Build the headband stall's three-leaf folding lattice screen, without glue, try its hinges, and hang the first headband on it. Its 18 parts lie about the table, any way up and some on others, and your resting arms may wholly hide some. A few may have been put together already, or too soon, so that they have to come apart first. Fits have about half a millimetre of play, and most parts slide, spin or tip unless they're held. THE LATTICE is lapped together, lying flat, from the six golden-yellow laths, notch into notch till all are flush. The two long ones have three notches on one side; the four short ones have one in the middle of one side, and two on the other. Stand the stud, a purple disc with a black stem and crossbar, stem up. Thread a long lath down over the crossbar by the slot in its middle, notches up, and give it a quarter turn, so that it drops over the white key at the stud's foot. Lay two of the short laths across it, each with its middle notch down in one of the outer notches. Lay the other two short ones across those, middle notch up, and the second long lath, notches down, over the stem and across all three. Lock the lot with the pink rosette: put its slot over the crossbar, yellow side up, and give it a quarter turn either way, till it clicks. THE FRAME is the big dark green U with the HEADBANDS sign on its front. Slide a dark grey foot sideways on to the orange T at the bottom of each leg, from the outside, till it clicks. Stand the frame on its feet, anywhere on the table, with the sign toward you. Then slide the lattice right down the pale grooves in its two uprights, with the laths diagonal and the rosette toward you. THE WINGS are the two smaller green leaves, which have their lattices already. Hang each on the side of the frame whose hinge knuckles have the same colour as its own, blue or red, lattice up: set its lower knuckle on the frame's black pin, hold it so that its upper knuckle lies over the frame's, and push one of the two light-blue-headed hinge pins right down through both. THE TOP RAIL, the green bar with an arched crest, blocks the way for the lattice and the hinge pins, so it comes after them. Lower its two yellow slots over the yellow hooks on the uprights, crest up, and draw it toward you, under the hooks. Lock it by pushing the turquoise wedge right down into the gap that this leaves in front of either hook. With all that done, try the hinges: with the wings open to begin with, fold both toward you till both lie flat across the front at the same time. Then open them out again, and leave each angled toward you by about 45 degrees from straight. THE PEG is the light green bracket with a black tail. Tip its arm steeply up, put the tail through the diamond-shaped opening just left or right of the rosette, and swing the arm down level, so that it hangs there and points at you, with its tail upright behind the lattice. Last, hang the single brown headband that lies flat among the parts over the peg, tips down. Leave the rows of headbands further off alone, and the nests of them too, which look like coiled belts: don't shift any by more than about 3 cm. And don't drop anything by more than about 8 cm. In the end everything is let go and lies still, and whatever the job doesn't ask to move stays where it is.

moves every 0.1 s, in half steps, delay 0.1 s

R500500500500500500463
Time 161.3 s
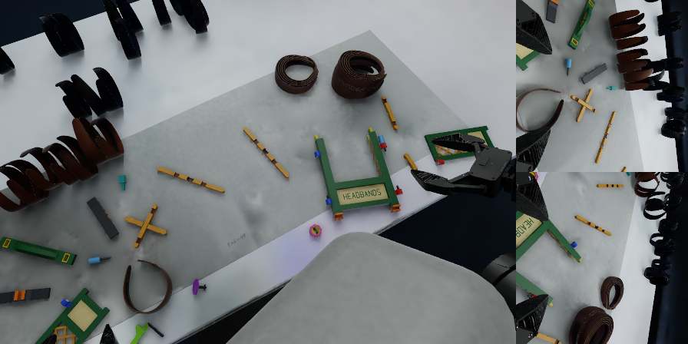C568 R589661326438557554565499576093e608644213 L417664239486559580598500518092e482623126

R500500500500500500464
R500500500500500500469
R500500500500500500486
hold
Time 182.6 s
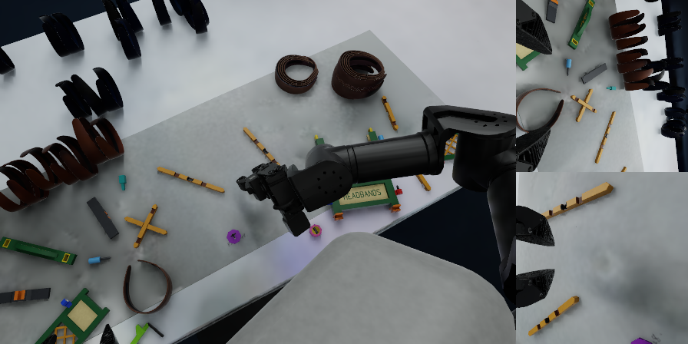C568 R492702331468584544419500441030e593618304 L417664239486559580598500518092e482623126

R504496536500500500500
R503496533
R504496536498500499500
R504496536
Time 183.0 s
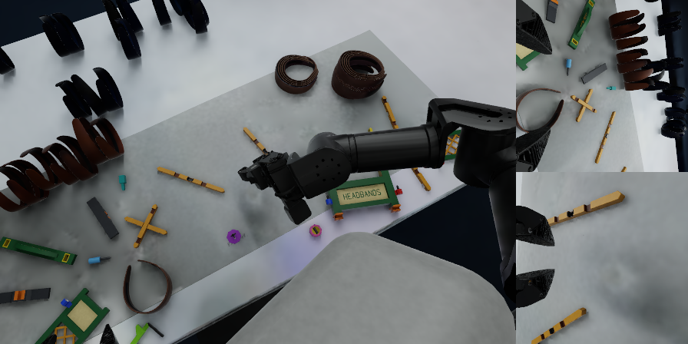C568 R493702337468584543420500441030e592616305 L417664239486559580598500518092e482623126

R503494537500500500500
R500496523
R502498524
R500498528497498501500
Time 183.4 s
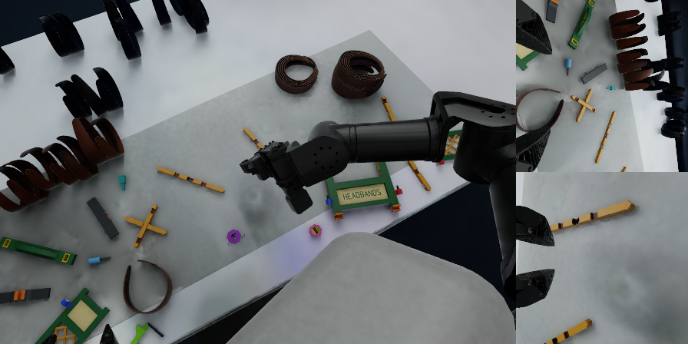C568 R494702342468585543420500440030e592615306 L417664239486559580598500518092e482623126

R502498535
R501496537
R503498533498500499500
R501498532
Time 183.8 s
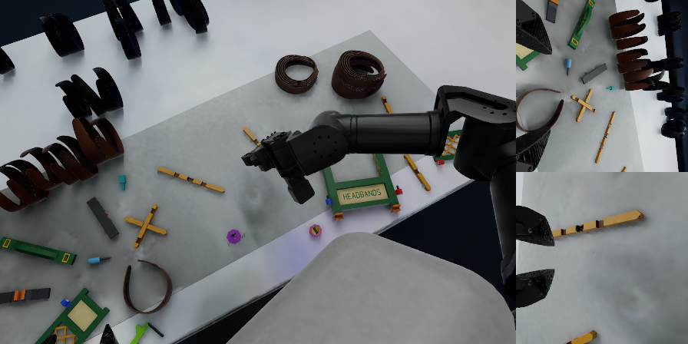C568 R495702347468585541421500439030e591613307 L417664239486559580598500518092e482623126

R498496533
R499496532500498500500
R498496523
R497500520
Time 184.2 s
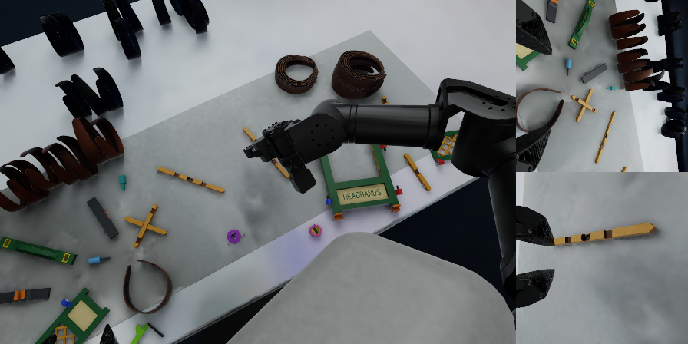C568 R496702353468586540421500439030e590612308 L417664239486559580598500518092e482623126

R498508516
R499510519
R500510517498498499500
R499508515
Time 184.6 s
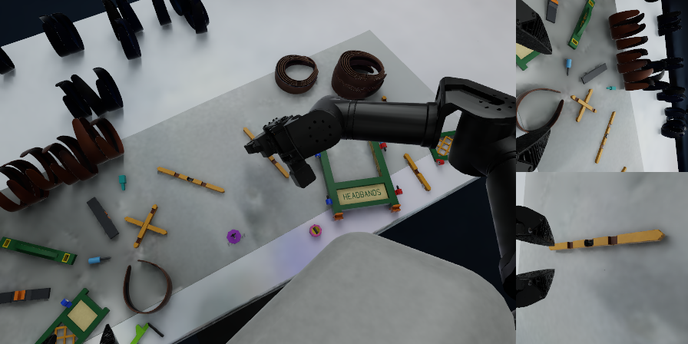C568 R496704356468586540421500438030e589612308 L417664239486559580598500518092e482623126

R498504516
R498506512
R498506510
R498504510
